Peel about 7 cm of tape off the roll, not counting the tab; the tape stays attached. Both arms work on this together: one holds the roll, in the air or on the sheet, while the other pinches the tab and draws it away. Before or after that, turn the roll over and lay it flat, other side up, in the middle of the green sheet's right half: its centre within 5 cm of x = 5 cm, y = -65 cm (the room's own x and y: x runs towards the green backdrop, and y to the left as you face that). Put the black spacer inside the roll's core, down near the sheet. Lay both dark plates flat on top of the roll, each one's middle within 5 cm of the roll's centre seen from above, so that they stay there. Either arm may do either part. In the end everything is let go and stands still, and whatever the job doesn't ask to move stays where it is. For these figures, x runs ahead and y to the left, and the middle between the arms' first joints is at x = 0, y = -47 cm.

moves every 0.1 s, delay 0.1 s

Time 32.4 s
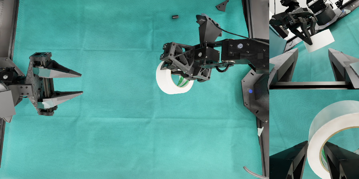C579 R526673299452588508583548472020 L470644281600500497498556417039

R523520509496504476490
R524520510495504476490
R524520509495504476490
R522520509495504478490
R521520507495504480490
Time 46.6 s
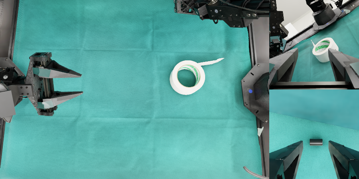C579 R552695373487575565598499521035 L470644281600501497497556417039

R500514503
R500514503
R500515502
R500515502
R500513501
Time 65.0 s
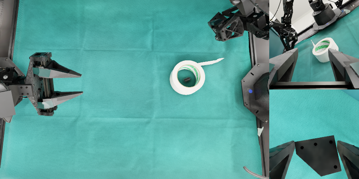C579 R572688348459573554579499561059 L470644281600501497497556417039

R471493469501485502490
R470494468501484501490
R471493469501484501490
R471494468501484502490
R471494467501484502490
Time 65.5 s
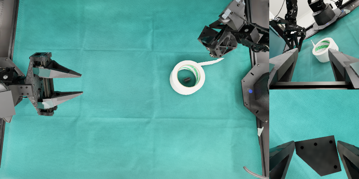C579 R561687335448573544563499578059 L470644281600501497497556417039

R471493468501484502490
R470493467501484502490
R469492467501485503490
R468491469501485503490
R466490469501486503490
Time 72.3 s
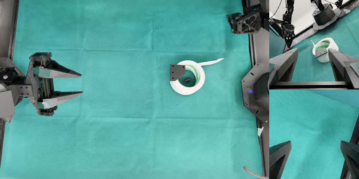C579 R592687355475572565593500536068 L470644281600501497497556417039

R537501515500515500500
R539500513501515500500
R541500512501515499500
R540500511501515499500
R541501509500515499500
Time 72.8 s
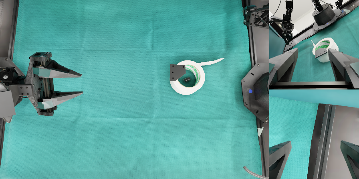C579 R608688360490572568599500514068 L470644281600501497497556417039

R542500509500516500500
R541500509500515500500
R538499510501514500500
R534498510501511500500
R529497509501510500500
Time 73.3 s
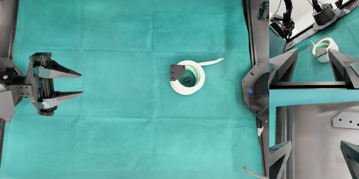C579 R624690362505573568600500493068 L470644281600501497497556417039

R524497508501508499500
R518498507501506499500
R516497507502505499500
R514497507502504499500
R514497506501504499500
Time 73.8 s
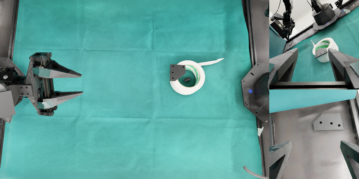C579 R632690363512573567599500483068 L470644281600501497497556417039

R513497506501503500500
R512497506501503500500
R512498505500503499500
R510497505
R507497505
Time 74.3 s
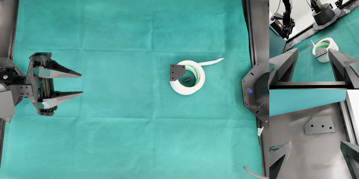C579 R636690364514573567598500479068 L470644281600501497497556417039

R505497504
R504498504
R504497504
R504497504
R504498502
R502499501
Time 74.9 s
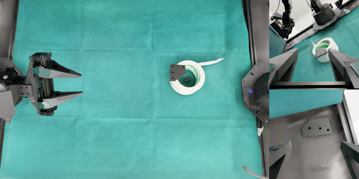C579 R637690364515573567598500478068 L470644281600501497497556417039

hold
hold
hold
hold
R501506506
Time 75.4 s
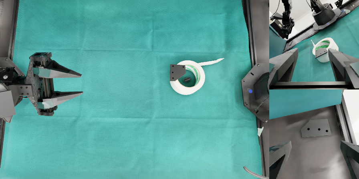C579 R637689365516573567598499478068 L470644281600501497497556417039

R503511514
R504519518
R503521519
R502516513
R501514510
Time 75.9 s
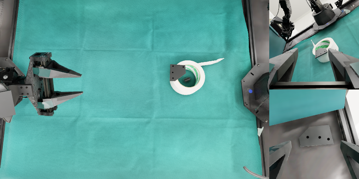C579 R639696370516573566597500477068 L470644281600501497497556417039

R501514508
R500514507
R500509505
R499507502
R499507499
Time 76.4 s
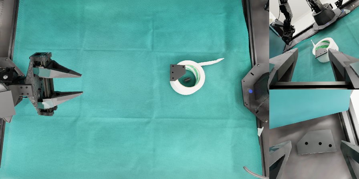C579 R639701373516573566597500477068 L470644281600501497497556417039

R498508498
R498507497
R498507495
R498508493
R497507493
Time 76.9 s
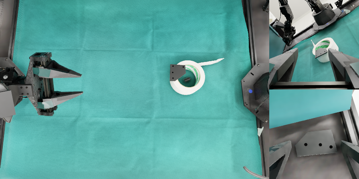C579 R640704374516572567597500477068 L470644281600501497497556417039

R497505493
R497504493
R497504492
R497504492
R498504492
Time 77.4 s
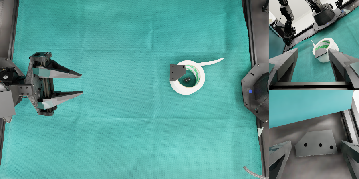C579 R640704374516572568597500477068 L470644281600501497497556417039

R498503494
R498503495499499500460
R498503495499500500460
R499503497499500500460
R499503498499500500460
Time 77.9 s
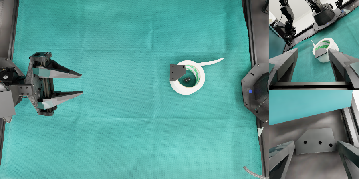C579 R639704373516571568597500477059 L470644281600501497497556417039

R499503498499499500460
R499503498
R499502498
R499502499
hold
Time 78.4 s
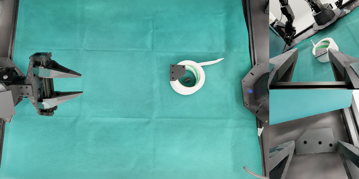C579 R639704373516571568597500477059 L470644281600501497497556417039

R499502498
R499502498
R499502498
R499502498
R499502498
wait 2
R499502498
hold
R494492494499499500490
R489482490500497501490
R478471485500494500490
R471460486503491500490
R465465487503489500490
R463473488503488500490
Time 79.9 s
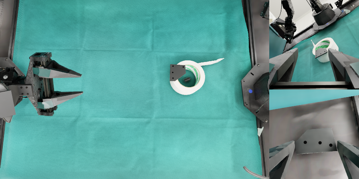C579 R632697365510574566599499485059 L470644281600501497497556417039

R468481491503489500490
R467485492503488500490
R464488493504487500490
R463490493503487501490
R462490493503486501490
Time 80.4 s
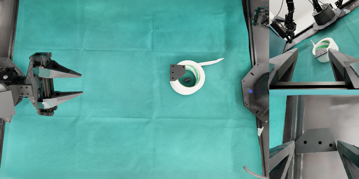C579 R617693358498574567600499504059 L470644281600501497497556417039

R461491491503485501490
R463490493503485501490
R464490490503485501490
R463491486503485501490
R467491488503486501490
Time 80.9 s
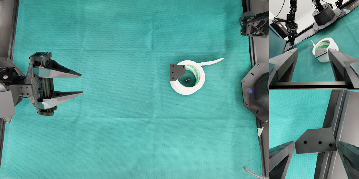C579 R602691352483574565596499527059 L470644281600501497497556417039

R467491485502486502490
R468491482502485502490
R472492484502486502490
R471492482502485502490
R469491480502484502490
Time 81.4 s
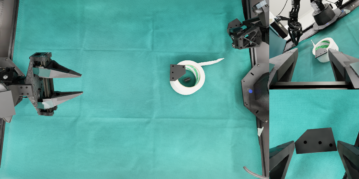C579 R590690343469574560588499547059 L470644281600501497497556417039

R471492482502485501490
R470491481502485502490
R469491478502484502490
R472492481501486502490
R473492478501485502490
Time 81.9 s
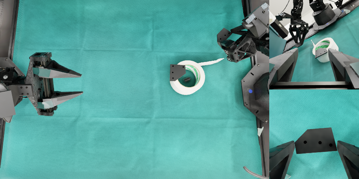C579 R579689332455573551574499567059 L470644281600501497497556417039

R472491475501484503490
R475491478501486503490
R477491475501485503490
R478491470501483502490
R479491475501485502490
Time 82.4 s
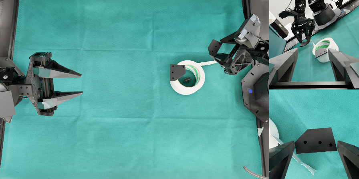C579 R570688321445573540558499582059 L470644281600501497497556417039

R480492472500484502490
R478491470500484503490
R479491474500485503490
R480492476501487503490
R481493480500489503490
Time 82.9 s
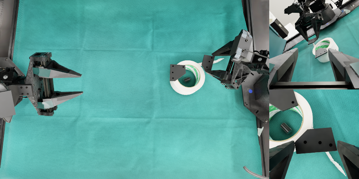C579 R564687308437573526536499593059 L470644281600501497497556417039

R481493482500490503490
R483496487500492503490
R484499491501494504490
R486498496501497504490
R489499498500498503490
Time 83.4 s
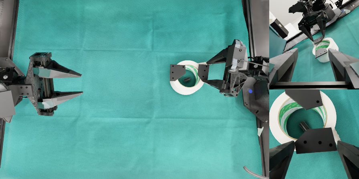C579 R561689302434573518525499597059 L470644281600501497497556417039

R492501500
R493502500
R493502500
R493501501500500503490
R493502501500500503490
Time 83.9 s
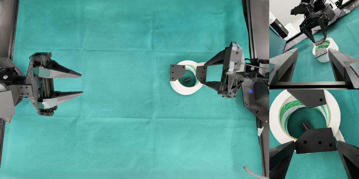C579 R560692301434573517523499597059 L470644281600501497497556417039

R494501502
R496501502
R498501501
R498501501
R498501501
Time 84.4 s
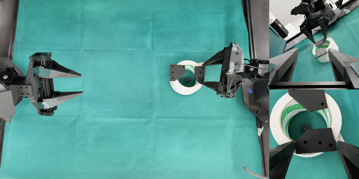C579 R559692301432571517523499597059 L470644281600501497497556417039

R499501501
R499502501
R498501501
R498501501
R498501502
R498501501
R498501501
R498501501
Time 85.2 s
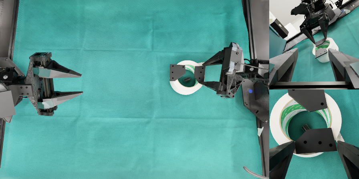C579 R559692301432571517523499597059 L470644281600501497497556417039

R498501501500501500514
R499501501500501500512
R498501501500501499510
R498501500
R498501500
